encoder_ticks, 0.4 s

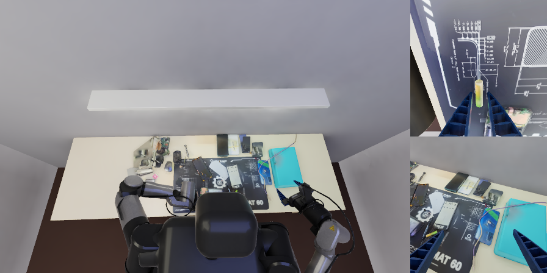R joints 35 -28 -55 -125 83 -73 38, 241 -409 269, 75 32 -58, 39 -92 0, 101. L joints -56 41 -91 -114 -135 -66 83, 204 65 17, 0 -9 -100, 100 3 0, 21. Camera 61 28 1272, 42 -2 -91, -1 -100 2
2443,1735,1427,622,2990,1223,2482,101,1408,2510,1014,745,508,1299,2987,21

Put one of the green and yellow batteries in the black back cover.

2443,1735,1427,622,2990,1223,2482,101,1413,2504,1012,754,503,1304,2989,21
